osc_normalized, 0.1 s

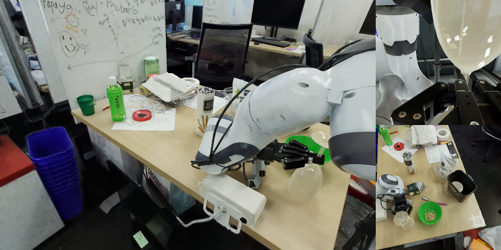R 370 -56 139, -93 -33 17, 34 -94 1, 10. Camera 258 521 527, 65 -55 -53, -63 -77 2

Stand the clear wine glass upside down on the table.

[-0.002, -0.002, 0.003, 0.004, 0.005, -0.001, 0.19]
